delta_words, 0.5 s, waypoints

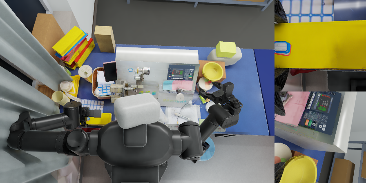R 439 1084 407, -31 58 75, 93 1 37, 92. L -347 1274 219, -1 100 0, -2 0 -100, 82. Camera 1297, 0 95 32, 100 0 0

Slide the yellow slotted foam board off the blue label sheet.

L right 2 up 10 near 4 tipright 1 close 7
